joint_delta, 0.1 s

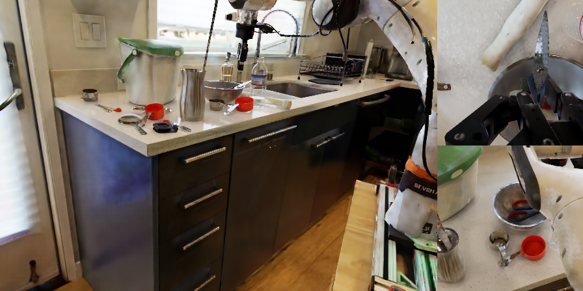R joints -20 47 -18 -50 13 101 -68, 684 -392 151, 7 -8 -99, -55 83 -10, 22. Camera 137 754 273, 45 -82 -35, -86 -50 7

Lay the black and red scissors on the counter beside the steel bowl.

R512511496508484494487525
